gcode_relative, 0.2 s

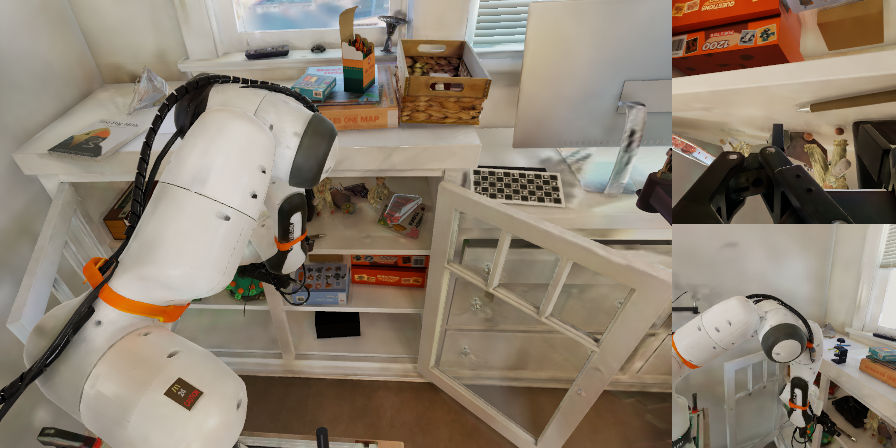R 663 -13 61, 72 -35 -60, 38 92 -7, 57. Camera -186 -253 853, 76 12 -64, 10 -99 -7

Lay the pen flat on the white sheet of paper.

G91 G1 X6.8 Y0.1 Z-0.6 A0.8 B-0.2 C-0.4 S56.8
